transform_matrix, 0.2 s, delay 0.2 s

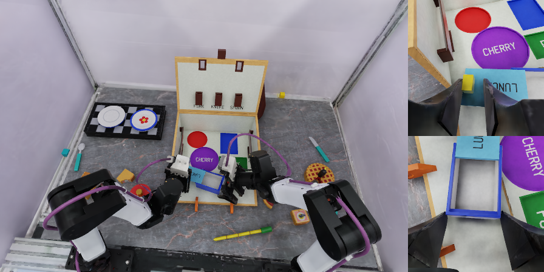R 274 -62 36, 17 82 -55, 98 -21 -1, 76. L 309 80 61, 94 -19 -27, -20 -98 -2, 28. Camera -83 -12 884, 55 3 -83, 8 -100 2
right matrix: 0.120 0.978 0.169 0.274 0.534 -0.207 0.820 -0.062 0.837 -0.008 -0.547 0.036; gripper: 0.076
left matrix: 0.263 -0.199 0.944 0.309 -0.077 -0.980 -0.186 0.080 0.962 -0.024 -0.273 0.061; gripper: 0.028

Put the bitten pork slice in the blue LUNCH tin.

right matrix: 0.125 0.974 0.187 0.275 0.531 -0.225 0.817 -0.075 0.838 -0.003 -0.546 0.078; gripper: 0.077
left matrix: 0.253 -0.230 0.940 0.292 -0.053 -0.973 -0.224 0.076 0.966 0.007 -0.259 0.099
